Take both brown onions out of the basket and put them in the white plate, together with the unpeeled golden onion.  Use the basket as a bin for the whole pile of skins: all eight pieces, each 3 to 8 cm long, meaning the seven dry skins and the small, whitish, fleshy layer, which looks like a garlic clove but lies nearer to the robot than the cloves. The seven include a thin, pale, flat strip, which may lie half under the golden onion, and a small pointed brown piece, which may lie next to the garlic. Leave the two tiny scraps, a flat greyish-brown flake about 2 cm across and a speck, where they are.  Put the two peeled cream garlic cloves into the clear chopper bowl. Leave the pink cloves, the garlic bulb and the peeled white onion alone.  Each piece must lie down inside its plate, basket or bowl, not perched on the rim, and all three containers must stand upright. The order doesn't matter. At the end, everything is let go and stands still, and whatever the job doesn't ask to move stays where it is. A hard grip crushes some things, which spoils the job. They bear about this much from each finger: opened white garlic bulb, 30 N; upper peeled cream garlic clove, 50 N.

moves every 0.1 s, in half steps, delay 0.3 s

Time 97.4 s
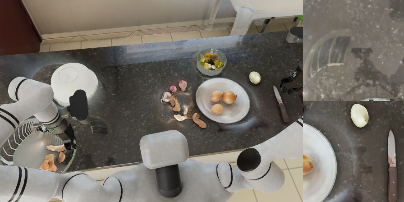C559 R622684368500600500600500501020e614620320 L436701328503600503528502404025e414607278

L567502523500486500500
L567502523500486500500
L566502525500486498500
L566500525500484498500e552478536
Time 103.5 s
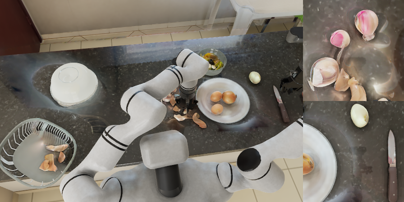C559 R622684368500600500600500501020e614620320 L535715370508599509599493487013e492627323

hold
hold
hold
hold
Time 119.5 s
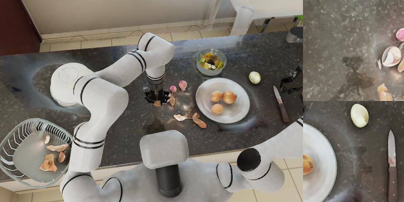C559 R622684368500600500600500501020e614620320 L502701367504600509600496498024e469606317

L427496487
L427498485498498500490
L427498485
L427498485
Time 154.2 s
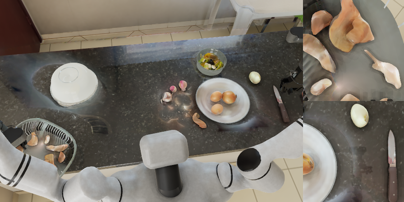C559 R622684368500600500600500501020e614620320 L379718327500600500430500429021e410613289

L523408512
L547430517504502498500
L567462517504504496500
L571482515
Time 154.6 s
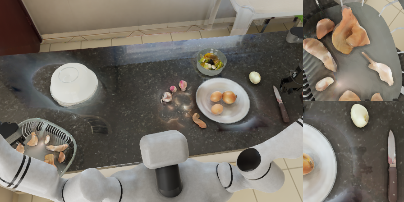C559 R622684368500600500600500501020e614620320 L381706327499600499431499428037e411611286

L575494515502504496490
L573496517502504496490
L571498515502502498493
L571496515
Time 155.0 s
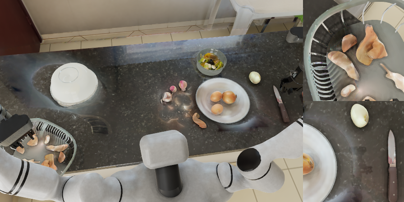C559 R622684368500600500600500501020e614620320 L396701330502600501431502428031e413609281

L571496513502504498500
L571498513
L571498515502504498500
L573498515
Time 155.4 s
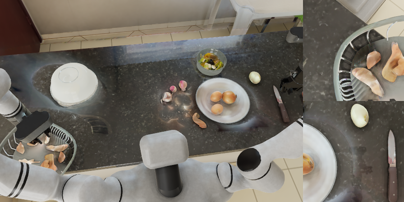C559 R622684368500600500600500501020e614620320 L409701332503600502431504428028e413608280

L573498513502504498500
L573498513502504496500
L573498513
L573500513
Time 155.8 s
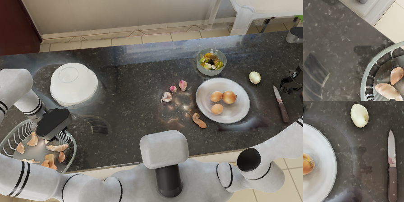C559 R622684368500600500600500501020e614620320 L423701334505600503431505428028e414607281

L573500513502504498500
L573500513
L573498513
L575498511500504498500
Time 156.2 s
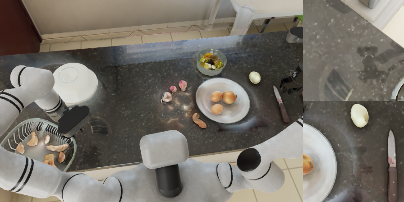C559 R622684368500600500600500501020e614620320 L438701337507600504431508428028e417606285

L573500511
L573500511502504498500
L573500511e542482527
L573500511502504498500e546482529
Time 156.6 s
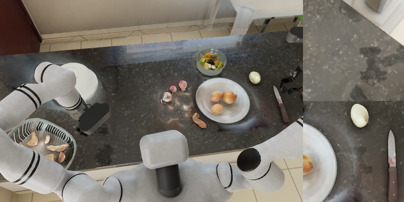C559 R622684368500600500600500501020e614620320 L454701340509600505431510428028e422603291

L573500513
L573500513
L573500513500502498500
L573500513
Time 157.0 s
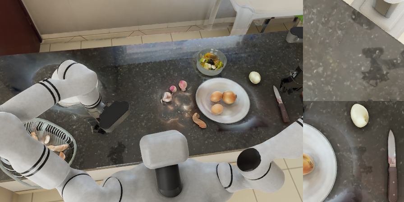C559 R622684368500600500600500501020e614620320 L467701342510599506431511429028e429601296

L573500513502502498500
L575500511
L573500511
L575500511502502498500
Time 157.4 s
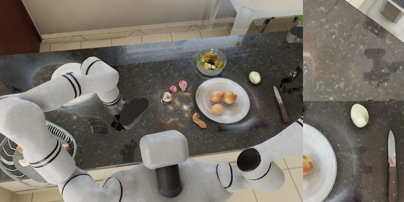C559 R622684368500600500600500501020e614620320 L483701345512599507431513429028e439599303

L575500511
L573500511500504498500
L573500511
L574502509502502498500
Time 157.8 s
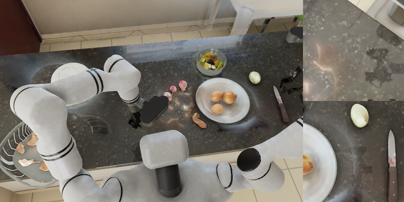C559 R622684368500600500600500501020e614620320 L498700347513599508431515429028e449599308

L576502509
L576502509
L574502509500502498500
L574502509
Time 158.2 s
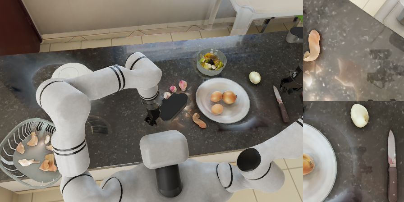C559 R622684368500600500600500501020e614620320 L510700350515598509431517430028e458601311

L544502505
L540502503
L542502503500500500500
L550502503
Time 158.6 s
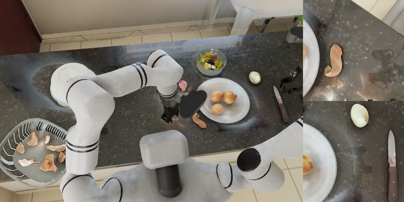C559 R622684368500600500600500501020e614620320 L523700352516598510431518430028e468604314

L528502500
L522502500500502498500
L524500500
L526500500
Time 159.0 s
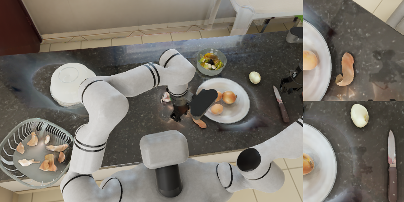C559 R622684368500600500600500501020e614620320 L530701353516598510431519430028e474606315

L522500500
L518500499
L518500499
L518500499
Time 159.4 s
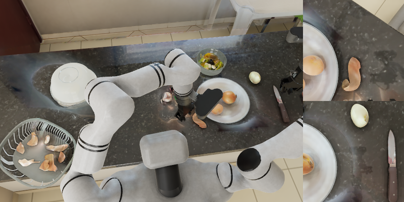C559 R622684368500600500600500501020e614620320 L534701354517598510431519430028e477608316

L518500499
L512500497
L506500496
L502500496
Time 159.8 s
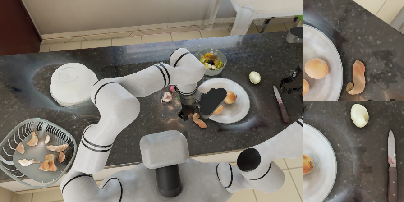C559 R622684368500600500600500501020e614620320 L537701354517598510431519430028e479609316

L502500496
L502500496
L504500498
hold
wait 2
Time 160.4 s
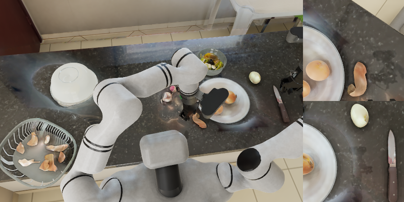C559 R622684368500600500600500501020e614620320 L537701354517598510431519430028e480609316

L512500501502500500500
L520500503
L522500504
L518502503
L516502501
